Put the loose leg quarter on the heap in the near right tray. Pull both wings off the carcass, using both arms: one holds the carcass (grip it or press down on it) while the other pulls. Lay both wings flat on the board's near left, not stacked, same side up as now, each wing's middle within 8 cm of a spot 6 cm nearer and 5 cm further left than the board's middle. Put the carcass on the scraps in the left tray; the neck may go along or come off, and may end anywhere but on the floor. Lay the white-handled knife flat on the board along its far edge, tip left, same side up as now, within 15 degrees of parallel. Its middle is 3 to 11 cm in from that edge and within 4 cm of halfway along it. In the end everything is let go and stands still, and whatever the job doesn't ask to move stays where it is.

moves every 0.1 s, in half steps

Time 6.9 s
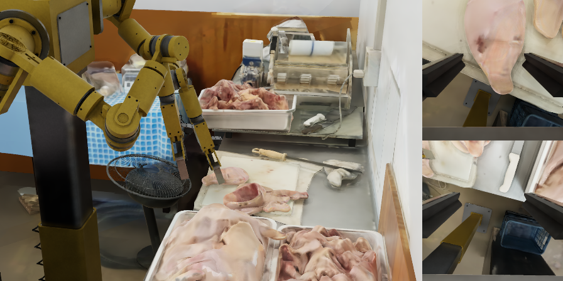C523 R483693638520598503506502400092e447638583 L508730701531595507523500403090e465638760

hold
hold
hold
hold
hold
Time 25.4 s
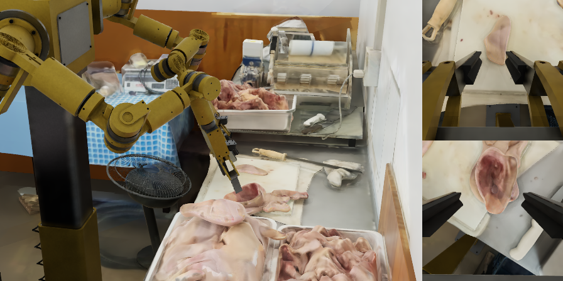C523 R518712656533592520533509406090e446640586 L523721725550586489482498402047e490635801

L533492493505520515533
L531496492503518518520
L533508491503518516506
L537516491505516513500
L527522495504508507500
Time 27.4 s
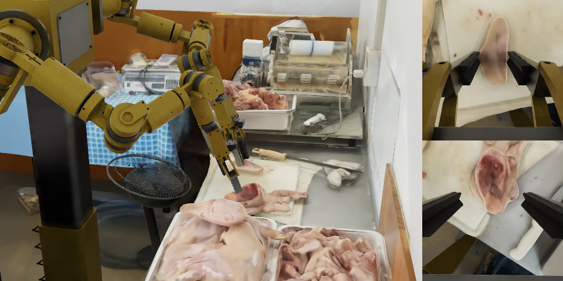C523 R518712656533592520533509406090e446640586 L529724724534593485465498406046e494628805

L473506518
L480510512
L487512509
L494514503
L498512502
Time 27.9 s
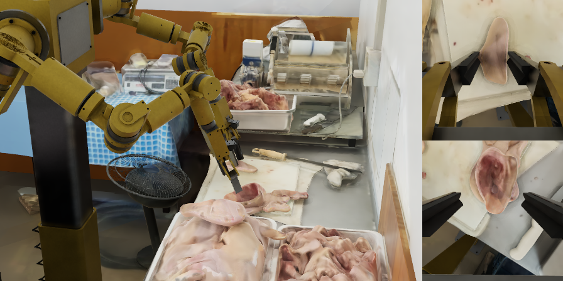C523 R518712656533592520533509406090e446640586 L525727726534593485464498407046e493630808

L500510500
L500506500500500500528
L500502500500500500528
L500500500500500500525
L500500500500500500507
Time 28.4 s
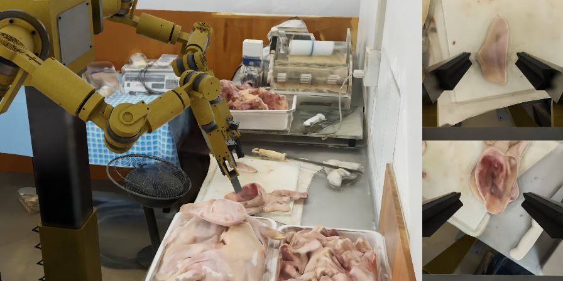C523 R518712656533592520533509406090e446640586 L526728726534593485465498407073e493631808

hold
hold
R513522504 L492480502
R526544509500502500500 L485460505
R525550511 L482442512502516498517
R523546512 L479430518504530497517
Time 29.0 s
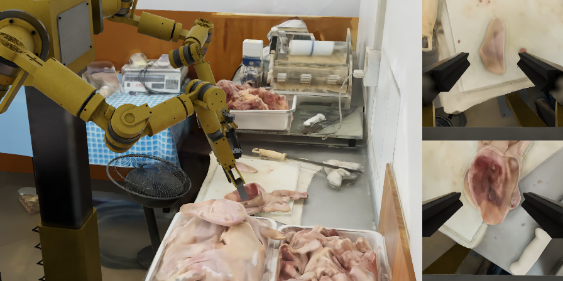C523 R523719657533592520533508406090e446642589 L522721728533593484459499409077e494628810

R518536509 L486440523504536497513
R514528508 L492454522503540495500
R509520506 L498468521502530498500
R507516505 L499478516502520498500
R507512503 L502488508502510498500e497508515
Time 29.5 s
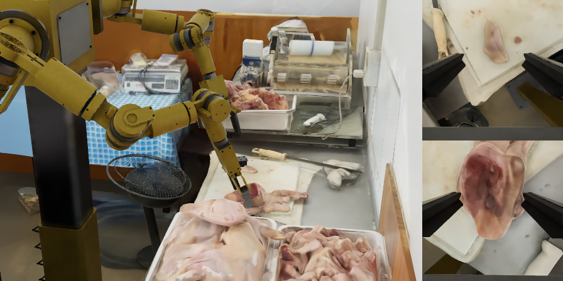C523 R527726658533592520533509406090e446642594 L519710733530593477433503426089e496621822

R505508503 Le494516503
R502504502500502500460
R500502502500502500460
R500500500500500500460
R498500500500500500460
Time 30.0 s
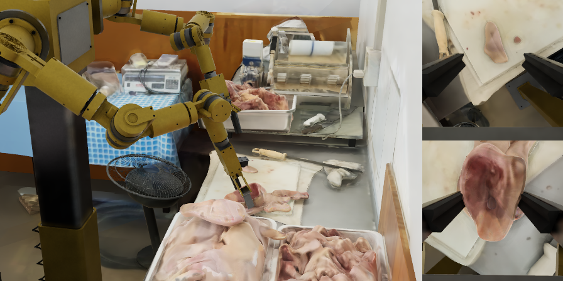C523 R528726659533592520532509406079e446642595 L519709733530593477433503426089e495623822

R500502500500500500460
R500502500500500500460
R494474503500506500490
R491446508500512500490
R475460527500538498490
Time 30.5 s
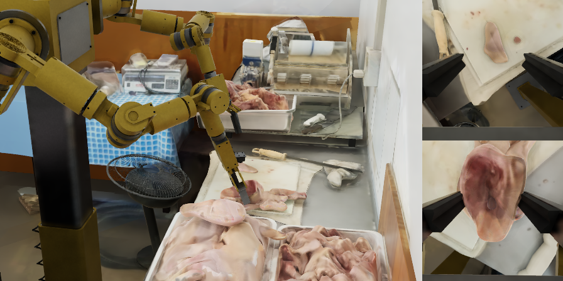C523 R525722658534593515520508402079e446641597 L519709733530593477433503426089e495623822

R460478547499562496490
R446492566499564496490
R443494572502566498490
R443494572502562498490
R444494570500558498490
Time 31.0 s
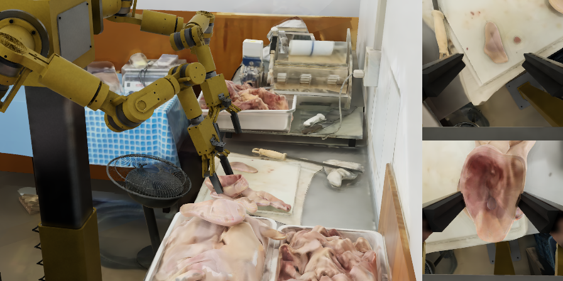C523 R513721670538592489456508411079e441640622 L519709733530593477433503426089e495623822

R455498560500546500490
R463498550502534500490
R474508534502524500490
R482518524500516500490
R488518513500508500490
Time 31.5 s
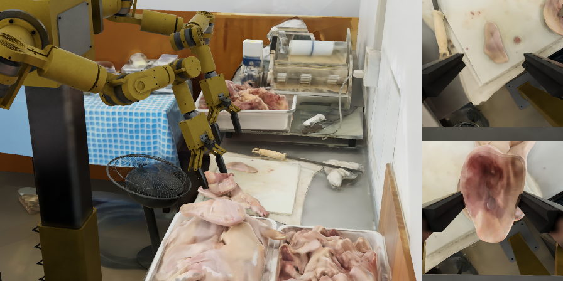C523 R506724679535591479433508426079e436632642 L519709733530593477433503426089e495623822

R495514507
R498514502
R498510500
R500506500500502500514
R500502500498502500513
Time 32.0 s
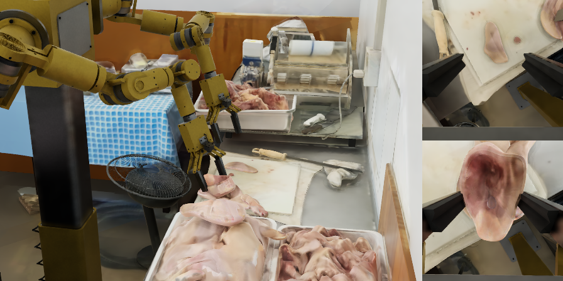C523 R506726679535592480433509426083e435631643 L519709733530593477433503426089e495623822

R500500500498500500512
hold
hold
hold
R500474500 L489502474
R500448500 L477504447
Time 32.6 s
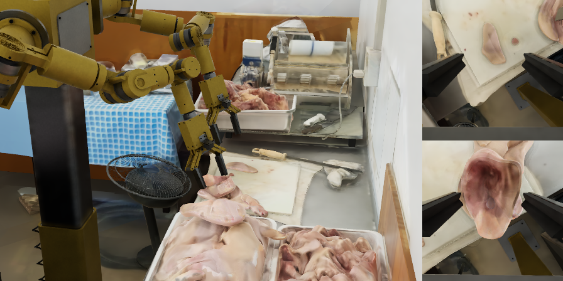C523 R505722679534592479433508426090e437630641 L518710730530593477433503426089e495623818

R506432491509506502466 L460506412
R508426480515514505466e534496455 L450506392
R521458449525532511476 L444506379
R523488432536546517495 L441506375e467512374
R522502416540552519500 L442506383e461512383
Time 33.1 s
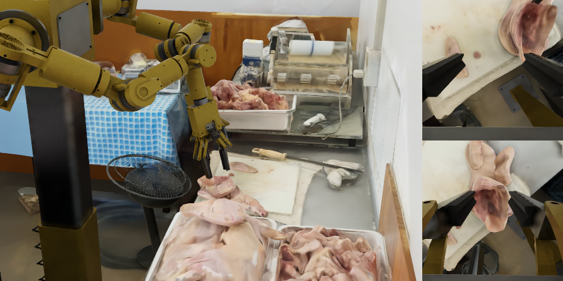C523 R507710671521598495415515449054e444632626 L506711702530593477433504426089e491624791

R522508414541552521500 L444508389
R522512412539552521500 L457504417
R522510414539552521500 L468502441
R520510423536548519500 L484502469
R516510427534544518500 L494500491
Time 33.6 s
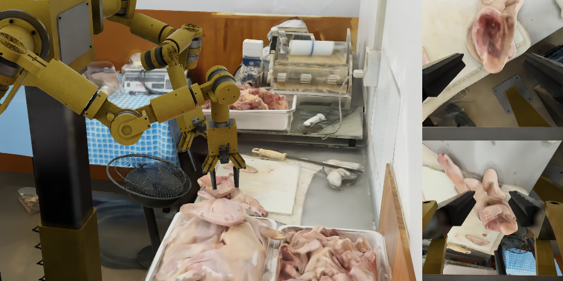C523 R512712652506596526400507498054e447640603 L498713686529593477432503427089e484624774

R510508445525532513500
R506508458516522511500
R504504479509512504500
R502502489
hold
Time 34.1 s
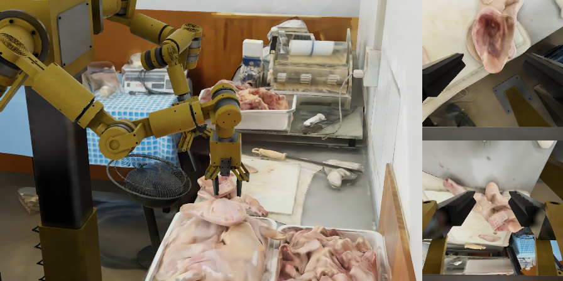C523 R513713645505593536401501512054e446643594 L498713686529593477432503427089e484625774

hold
hold
L513520491
L525538481
L525544481
L521544482
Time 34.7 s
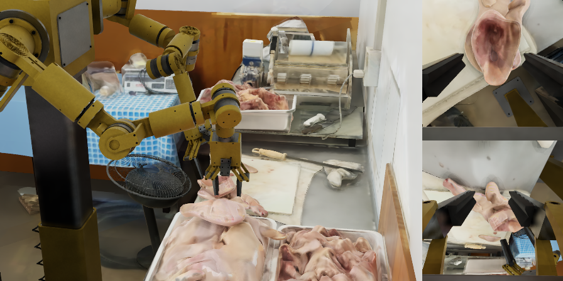C523 R513713645505593536401501512054e446643594 L503720682530593477433503426089e482627772

L516536487
L510528490
L507520493
L505516493
L505510495
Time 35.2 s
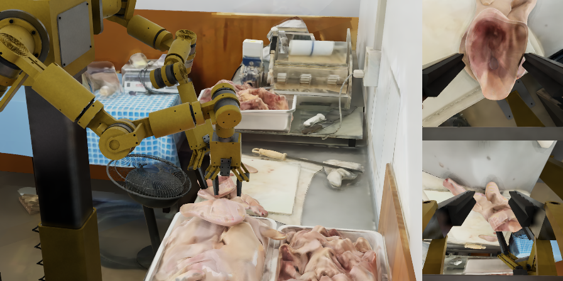C523 R513713645505593536401501512054e446643594 L506726679530593477433503426089e479629769

L504508497
L500504498500500500460
L500502500500500500460
L500502500500500500460
L500502500500500500460
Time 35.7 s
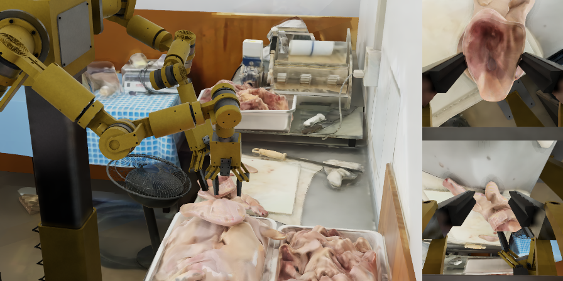C523 R513713645505593536401501512054e446644594 L506726679530592476432503427080e478629768

L500500502500500500460
L500502502500500500460
hold
hold
R499524506
R500548510
